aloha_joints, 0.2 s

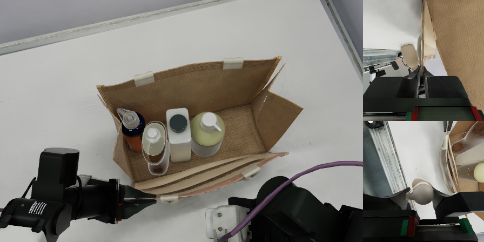R joints 44 60 50 -46 -21 -27, 149 -99 160, 12 62 -78, 97 -22 -2, 62. L joints -21 93 57 -32 42 -96, 263 52 130, 0 -73 -69, 92 -27 30, 5. Camera 163 4 818, 33 -8 -94, -25 -97 -1
[-0.368, 1.630, 0.988, -0.556, 0.733, -1.672, 0.05, 0.765, 1.055, 0.878, -0.799, -0.360, -0.463, 0.70]

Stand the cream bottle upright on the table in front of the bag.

[-0.371, 1.666, 0.975, -0.528, 0.661, -1.702, 0.01, 0.767, 1.046, 0.852, -0.767, -0.357, -0.461, 0.24]
